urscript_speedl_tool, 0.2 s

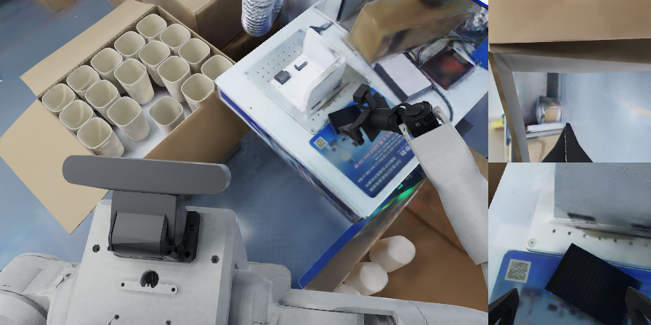R 266 859 479, -52 72 46, 63 -4 78, 89. L -481 1099 298, -37 34 87, 29 93 -24, 0. Camera 950, -4 93 38, 100 4 0

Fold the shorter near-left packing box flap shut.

speedl(in_tool([0.000, 0.000, 0.000, 0.00, 0.00, 0.00]), a=5) # right
rq_move(0) # right
speedl(in_tool([-0.060, -0.015, 0.105, -0.02, 0.00, 0.04]), a=5) # left
rq_move(255) # left
